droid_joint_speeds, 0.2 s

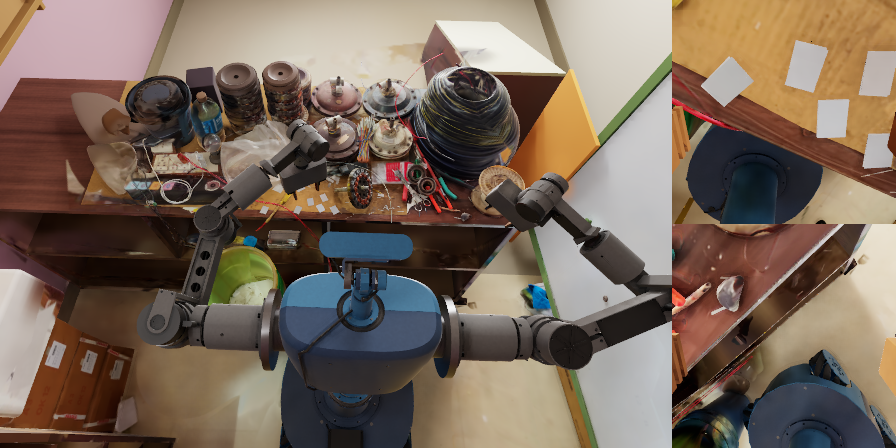R joints 32 23 -114 -86 -92 -90, 385 -409 143, 28 2 -96, -65 -74 -20, 68. L joints -22 99 -36 -97 96 -73, 482 161 86, 2 -1 -100, 47 -88 2, 68. Camera -191 41 1131, 47 2 -88, 4 -100 0

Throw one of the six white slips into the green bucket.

[0.00, 0.00, 0.00, 0.00, 0.00, 0.00, 0.00, 0.03, 0.24, 0.26, 0.01, 0.04, -0.11, 0.00]
